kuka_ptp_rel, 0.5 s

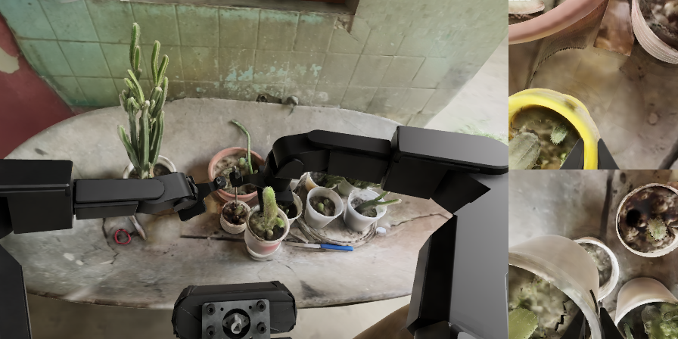R joints -90 35 101 -100 -89 28 69, 384 -91 176, -10 20 -97, 100 4 -9, 9. L joints 79 -33 -106 103 61 12 -58, 457 87 82, 37 -13 -92, -88 -37 -30, 8. Camera 46 8 720, 64 -12 -76, -9 -99 8

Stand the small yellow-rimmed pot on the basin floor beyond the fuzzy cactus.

R: GRIP(0.0)
L: PTP_REL {A1 2.24, A2 9.93, A3 -0.99, A4 -19.57, A5 3.63, A6 -9.23, A7 -6.18}
L: GRIP(0.0)
